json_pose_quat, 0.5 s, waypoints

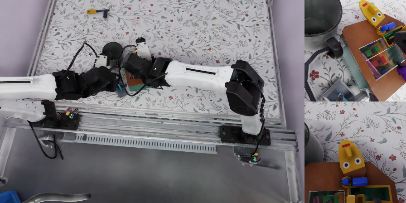R 251 45 112, 68 21 -71, 30 -95 0, 44. L 179 149 108, 60 -37 -71, -19 -93 32, 26. Camera -154 -21 854, 31 2 -95, 8 -100 1
{"right": {"position": [0.251, 0.045, 0.112], "rotation": [0.059, -0.913, -0.138, -0.379], "gripper": 0.044}, "left": {"position": [0.179, 0.149, 0.108], "rotation": [0.186, 0.924, -0.036, 0.332], "gripper": 0.026}}

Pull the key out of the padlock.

{"right": {"position": [0.253, 0.047, 0.113], "rotation": [0.061, -0.911, -0.141, -0.381], "gripper": 0.045}, "left": {"position": [0.180, 0.148, 0.109], "rotation": [0.188, 0.923, -0.036, 0.333], "gripper": 0.027}}
